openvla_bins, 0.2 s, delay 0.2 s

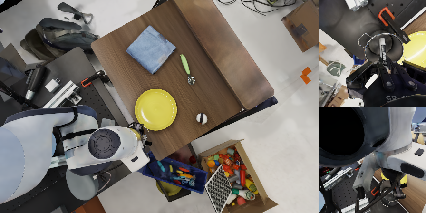R -73 137 794, 15 16 98, 19 -97 13, 16. Camera 906, 0 -14 -99

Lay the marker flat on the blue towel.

136 117 106 130 123 129 0
